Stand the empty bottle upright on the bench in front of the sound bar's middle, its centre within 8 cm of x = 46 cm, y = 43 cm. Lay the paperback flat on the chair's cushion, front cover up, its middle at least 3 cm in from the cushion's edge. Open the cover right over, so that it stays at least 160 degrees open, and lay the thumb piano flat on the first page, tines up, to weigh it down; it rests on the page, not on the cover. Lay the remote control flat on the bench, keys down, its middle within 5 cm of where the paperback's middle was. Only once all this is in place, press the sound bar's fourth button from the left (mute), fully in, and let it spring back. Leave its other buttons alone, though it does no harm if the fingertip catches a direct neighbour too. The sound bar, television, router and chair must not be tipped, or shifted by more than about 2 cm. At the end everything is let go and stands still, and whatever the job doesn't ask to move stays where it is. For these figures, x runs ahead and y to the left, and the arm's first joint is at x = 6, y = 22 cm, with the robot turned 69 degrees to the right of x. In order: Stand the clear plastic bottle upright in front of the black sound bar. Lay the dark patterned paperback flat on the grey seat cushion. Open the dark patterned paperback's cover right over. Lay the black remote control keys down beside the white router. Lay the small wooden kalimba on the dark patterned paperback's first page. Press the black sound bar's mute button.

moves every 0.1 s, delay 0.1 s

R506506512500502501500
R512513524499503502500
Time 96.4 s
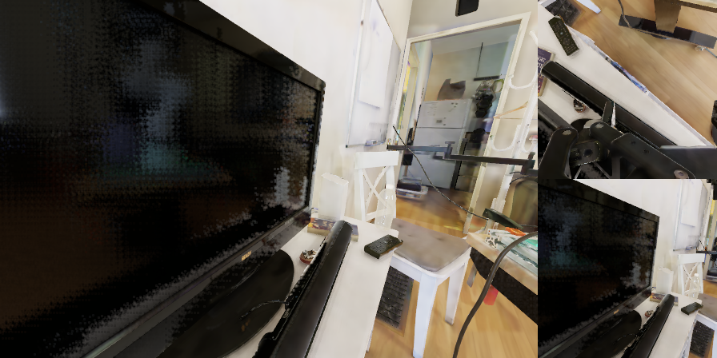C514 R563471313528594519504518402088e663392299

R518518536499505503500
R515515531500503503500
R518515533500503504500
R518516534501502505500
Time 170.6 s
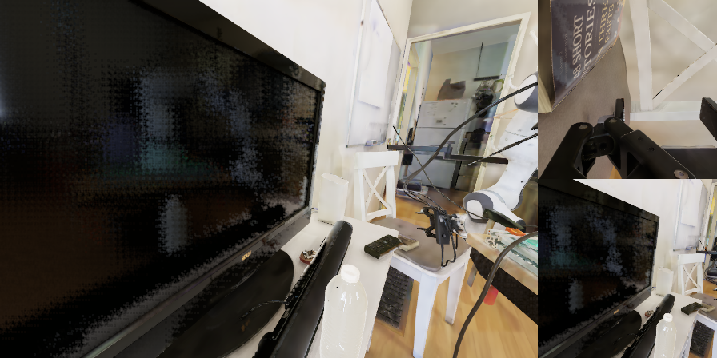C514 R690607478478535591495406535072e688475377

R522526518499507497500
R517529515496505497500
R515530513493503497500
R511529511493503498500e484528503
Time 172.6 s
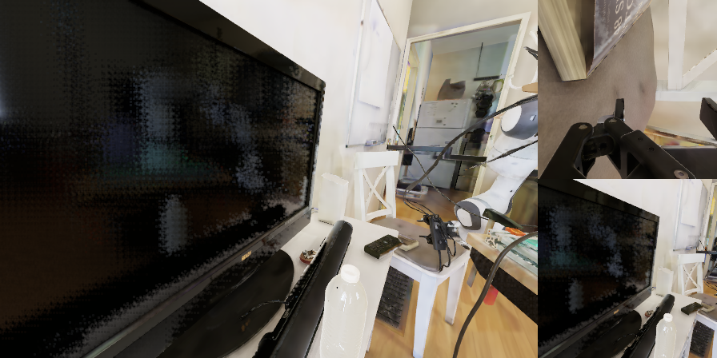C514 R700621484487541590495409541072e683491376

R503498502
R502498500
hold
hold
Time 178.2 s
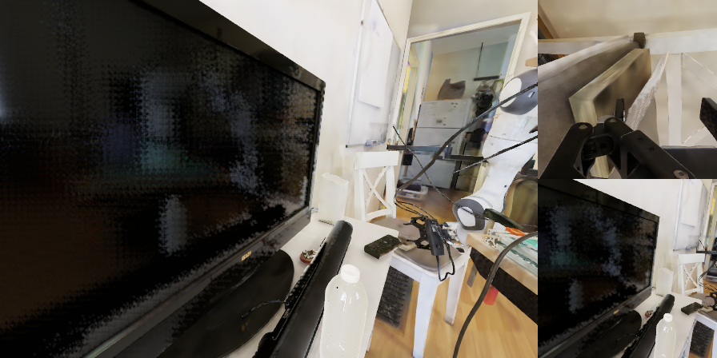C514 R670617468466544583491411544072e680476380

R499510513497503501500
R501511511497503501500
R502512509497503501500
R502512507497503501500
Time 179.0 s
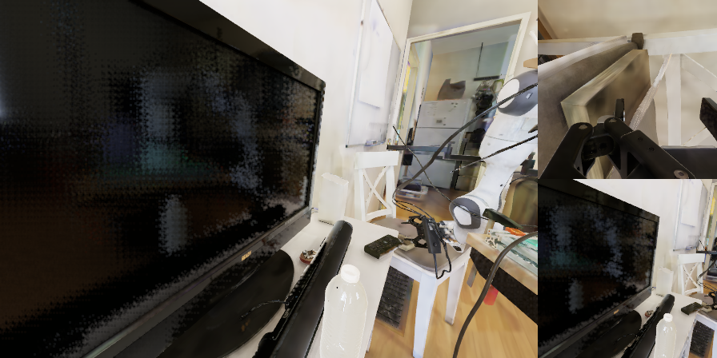C514 R669617470466545583492411545072e679477380

R502507505
R501504503
R501501502
hold
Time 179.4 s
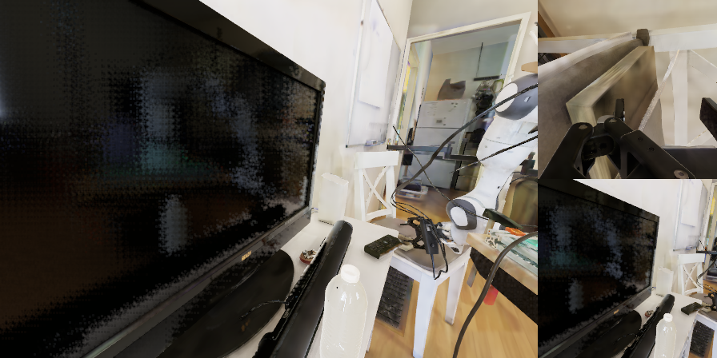C514 R669620471468546583493412546072e679480380

hold
R500498499
R500498499
R500498499
R500498498
R500498498
R500498499
R500498498
R501491506501502500500
R502483514503503499500
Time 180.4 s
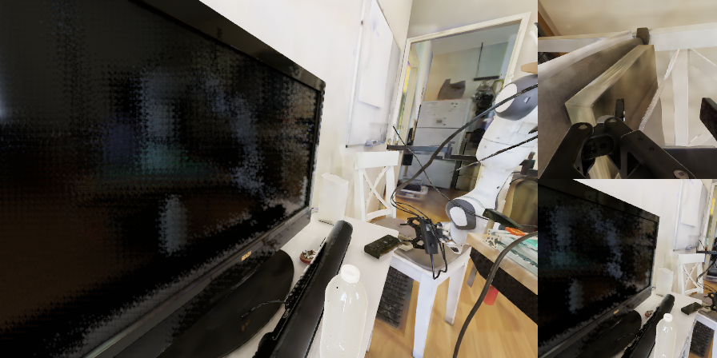C514 R670620472469546583493412546072e679480380

R512475520506506499500
R521471523508508498500
R532473523510509497500
R539476523512510497500
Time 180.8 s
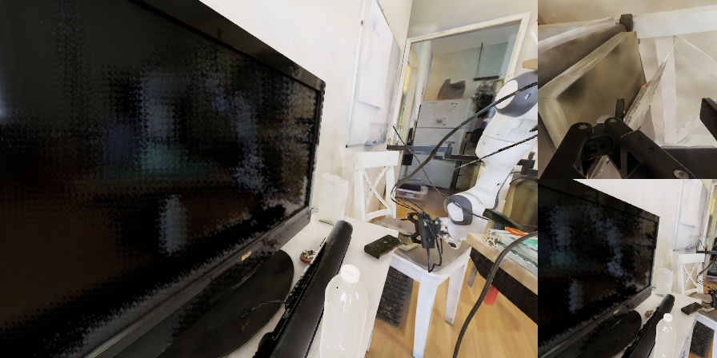C514 R673614477474543587496410543072e679478380

R544484522513511497500
R547492522513511496500
R544504521508509496500
R537513520504507496500
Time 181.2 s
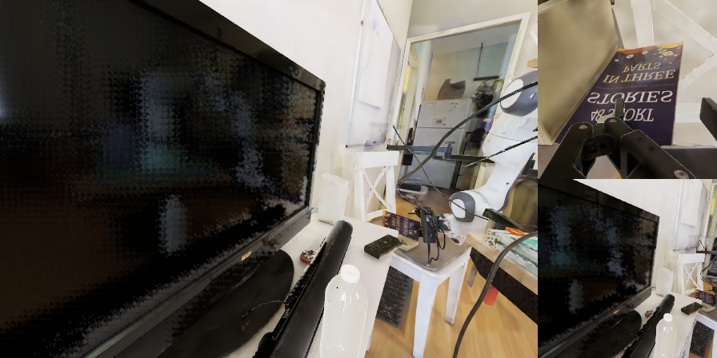C514 R685609483485536592497407536072e682478379

R528516518501504497500
R521520515498502497500
R517520513497501498500
R513520512496500499500
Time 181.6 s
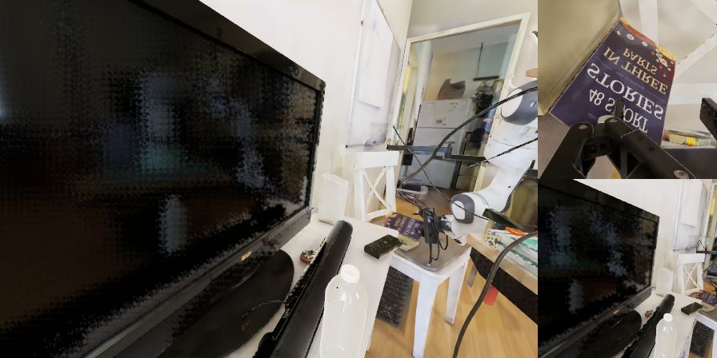C514 R694612486491536593497407536072e683483378

R509518511496499499500
R506517509496498499500
R503516507498498499500
R502516505
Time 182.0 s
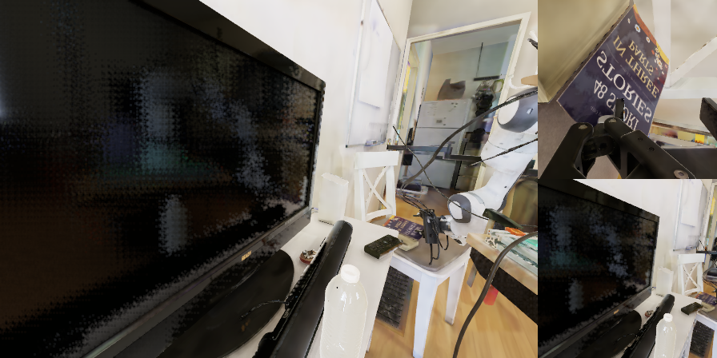C514 R697615488493540591497408540072e681488378

R501517504
R501516503
R501513503
R500510503
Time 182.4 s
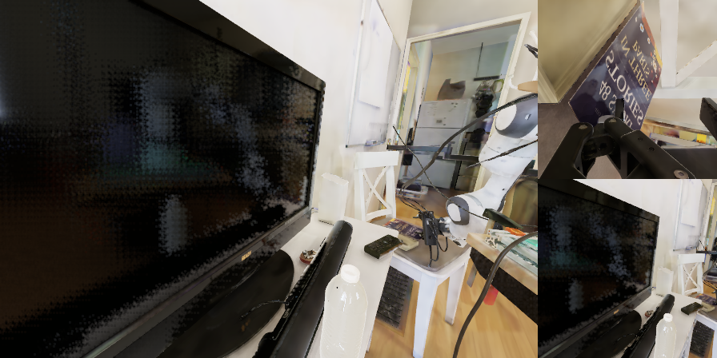C514 R697618489493540591497409540072e680491378

R500507502
R499506502
R499505502
R499505502
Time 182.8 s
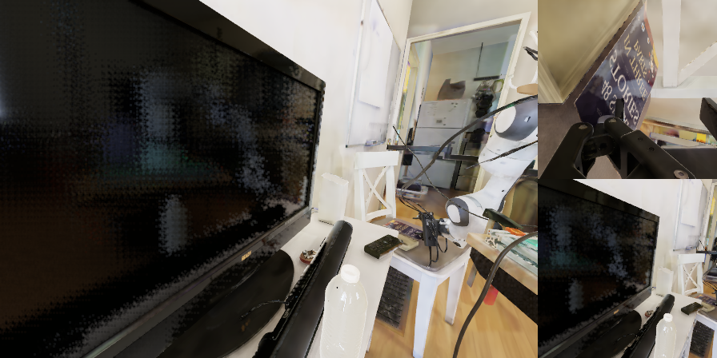C514 R698619489493540591497408540072e680493377

R499505501
R499504501
R500502500
hold
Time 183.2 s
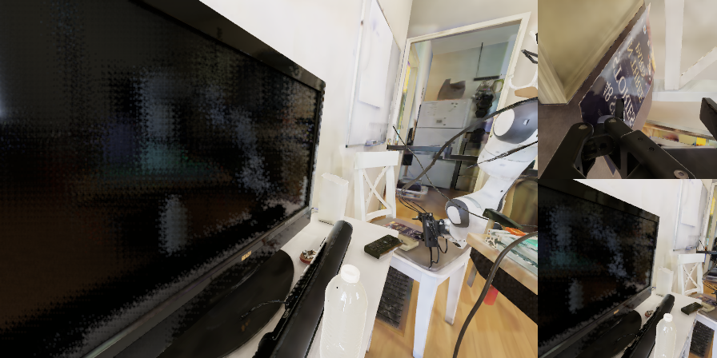C514 R697620489491540591496409540072e680494377

hold
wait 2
R491492490498499501500
R481485481497497501500
R479483478496497501500
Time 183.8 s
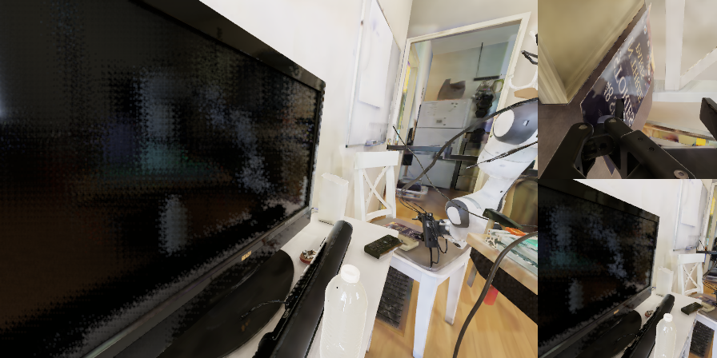C514 R697621489491540591496409540072e679495377

R471482471494493502500
R464482467492490503500
R459482462490488504500
R468483469492492504500
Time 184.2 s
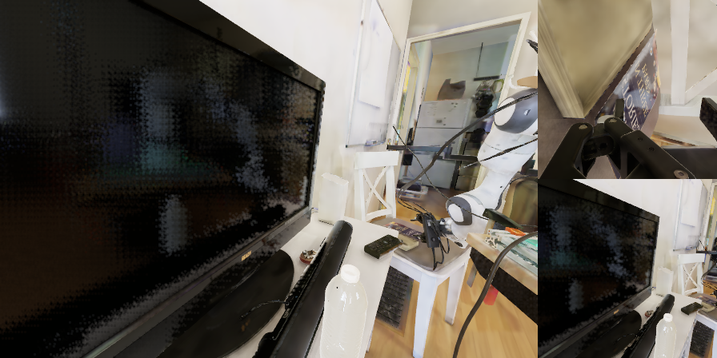C514 R690620483484546587494411546072e680487379

R467483467491491504500
R464484465490490505500
R459484461488488505500
R457482459487487506500
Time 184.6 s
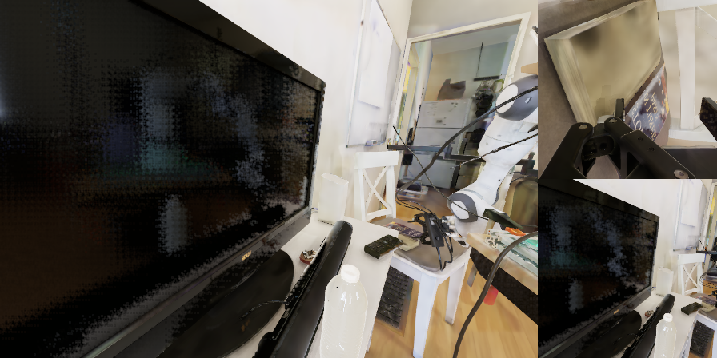C514 R682619475474553581492416553072e679479380

R455479458486487505500
R456478460487487505500e487454503
R456474460487487505500
R456471460487486505500
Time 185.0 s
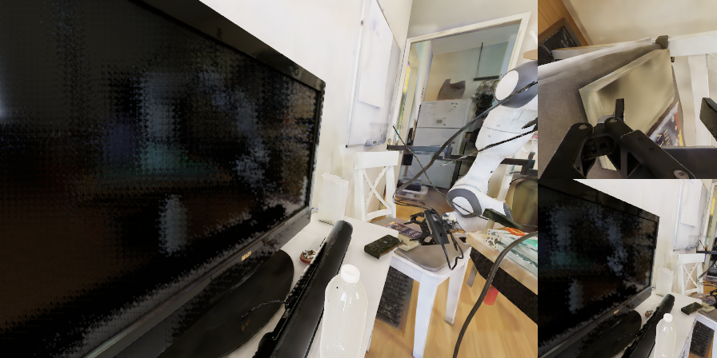C514 R670617466461561569488423562072e677471381

R460471461487487505500
R459466459485485505500
R457461456483484506500
R458461454480483507500
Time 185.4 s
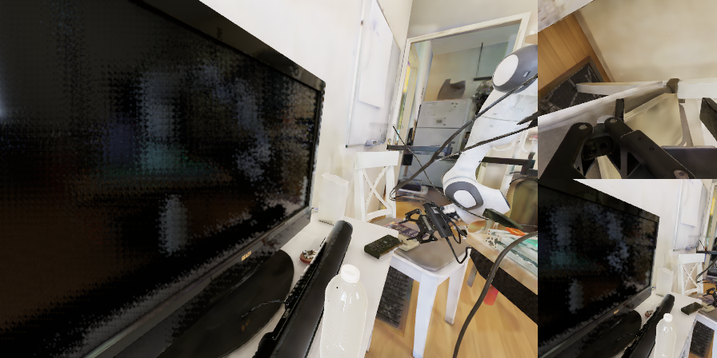C514 R659612458449567553482431570072e673462382

R459462454479484507500
R461466454478485508500
R462470453477486509500
R465474453476487510500
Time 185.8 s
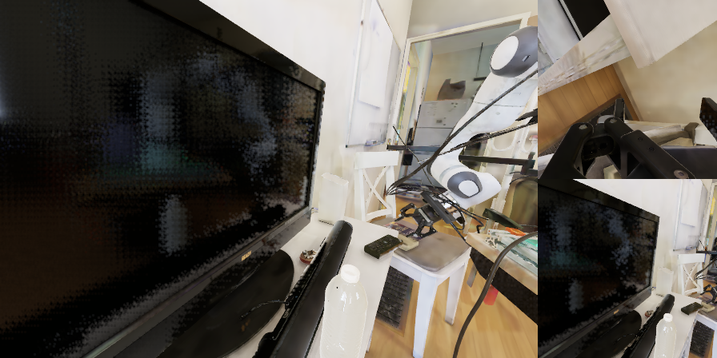C514 R649604449438573529472446579072e667453381

R467476453475487511500
R469478454475488511500
R471480457475488511500
R472481460475489510500
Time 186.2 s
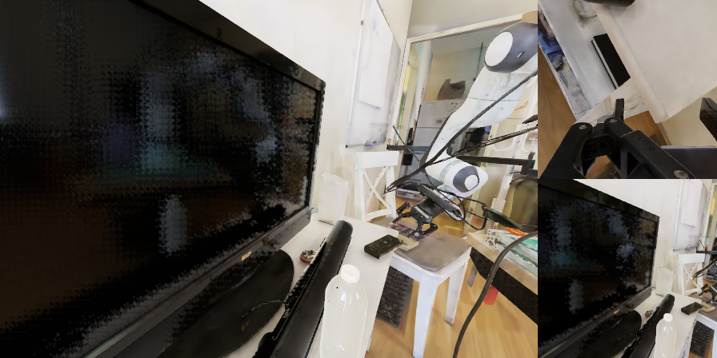C514 R640600438431572502465464586072e663451381

R472483463475489510500
R479488473482492508500
R480492475483493508500
R482493475483493508500
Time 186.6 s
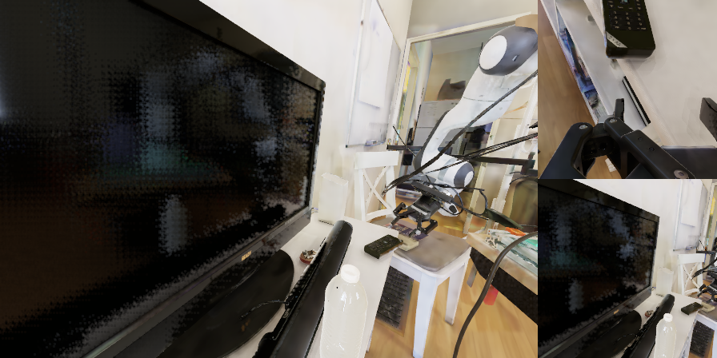C514 R634596429427566480458480588072e660452382

R482492475483493509500
R486493482487494507500
R487493484489495507500
R488492485490495507500
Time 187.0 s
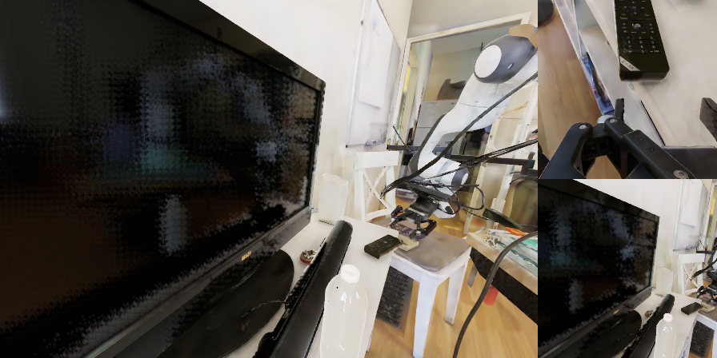C514 R631596424426559468453490588072e659456383

R488491485490496507500
R489491485490496507500
R489491485491496506500
R489490485491496506500
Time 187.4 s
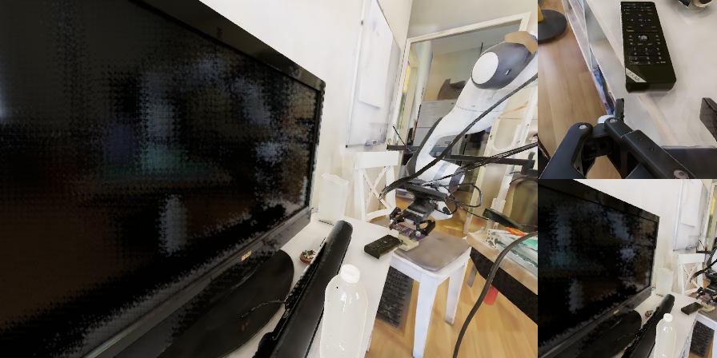C514 R629596422426555461451496587072e659459384

R489490487492496506500
R491491489493497506500
R493491491495498505500
R494492492496498505500
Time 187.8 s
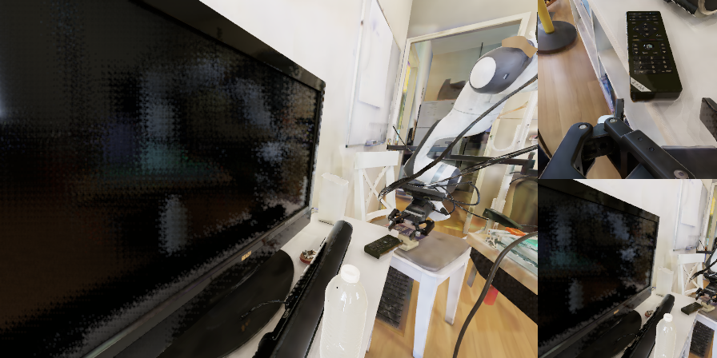C514 R627595420426551456449500586072e659462384

R495491493497499505500
R495490493497499505500
R495490493497499505500
R496492494498499504500
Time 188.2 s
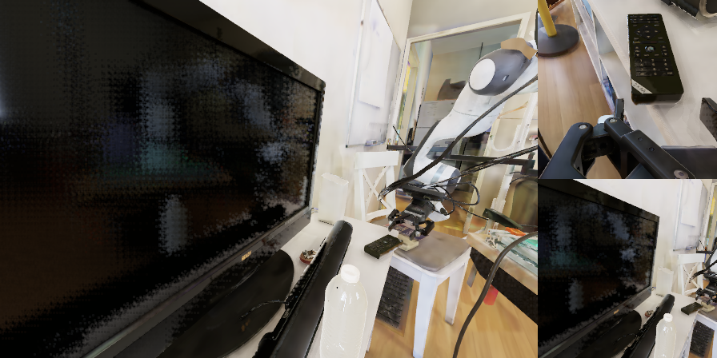C514 R627595419426550455448500585072e659462384

R497495496
R498498498
hold
hold
